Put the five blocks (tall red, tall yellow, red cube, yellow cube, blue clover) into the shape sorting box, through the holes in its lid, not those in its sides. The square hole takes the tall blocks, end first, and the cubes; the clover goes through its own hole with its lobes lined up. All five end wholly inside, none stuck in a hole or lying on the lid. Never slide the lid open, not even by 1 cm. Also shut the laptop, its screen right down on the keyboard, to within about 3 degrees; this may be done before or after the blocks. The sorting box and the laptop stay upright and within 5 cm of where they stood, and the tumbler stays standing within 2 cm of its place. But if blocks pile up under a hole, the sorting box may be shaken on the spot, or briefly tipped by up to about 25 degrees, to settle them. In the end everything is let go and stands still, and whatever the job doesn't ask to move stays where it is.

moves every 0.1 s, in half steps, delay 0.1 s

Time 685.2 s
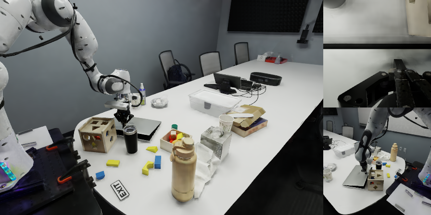C526 R439644478496599486405500531000e396490426

R518536528504498499500
R518534528
R518532526
R518532526
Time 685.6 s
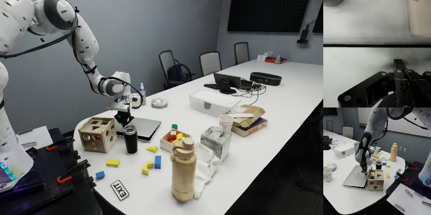C526 R439647478496599485405501531000e396492427

R518532526504500499500
R518532526
R516532526
R516530526
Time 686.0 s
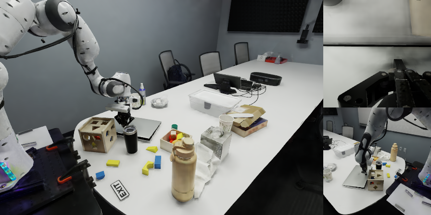C526 R439648478496599485405501531000e397494428

R516528526
R516526526
R516524526
R516522526
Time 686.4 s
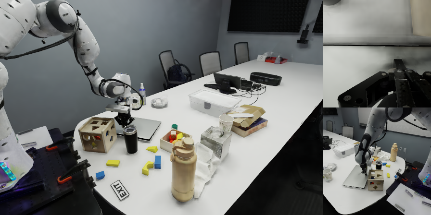C526 R439649478496599485405501531000e397495428

R516522524
R515520522
R512516516
R508510511
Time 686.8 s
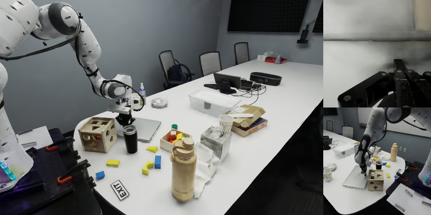C526 R441651480495599486405500531000e398497428

R503508506
R500508502
R498508498
R498508498
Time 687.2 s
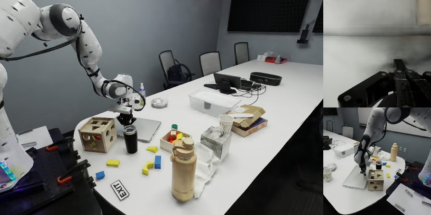C526 R442651481496599487405500531000e399497428

R497508496
R498500498
R498492498
R498472502498498500514
R501450504498498500505
R501418508498500500521
R499388506498500502513
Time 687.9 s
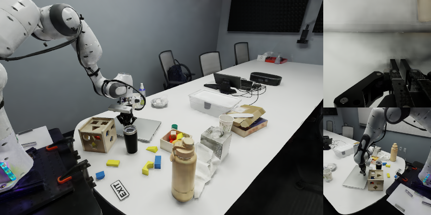C526 R443649483497599488405500530008e399496428

R496358503496502503540
R493342497494502503539
R488346488492502503540
R483358480492502503540
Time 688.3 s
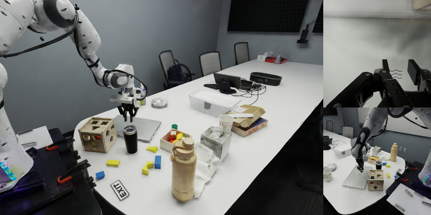C526 R445632489497599489404500530044e398488424

R480388473492504503540
R477416469492504503535
R477444465492502501526
R477464465492502501517
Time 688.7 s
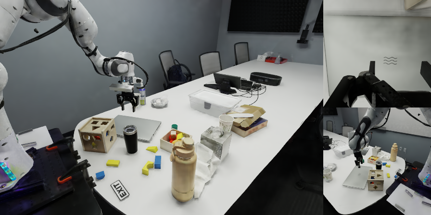C526 R445620490497599489405500530084e396481421

R477474465494502501509
R479476467494502503500
R481474468494502501500
R482472470494502501500
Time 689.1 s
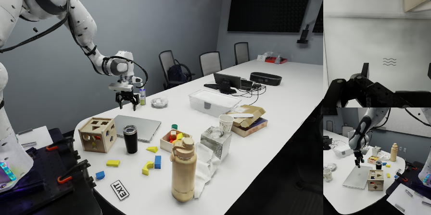C526 R445621489497599488405500530088e395480420

R482472474
R485478482
R492486487
R497496492
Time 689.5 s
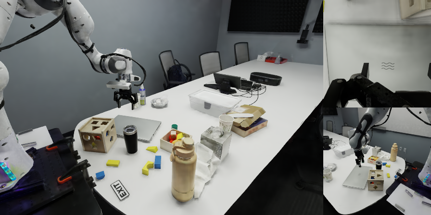C526 R442617486496599486405500530088e394477419

R502504498
R504508501
R505506505
R505506507
